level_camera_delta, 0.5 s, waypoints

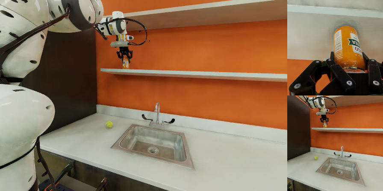R -164 -154 912, 12 87 47, -98 1 22, 58. Camera 539, 1 15 99, 100 -5 0

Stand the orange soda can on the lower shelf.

R491504503502496501460
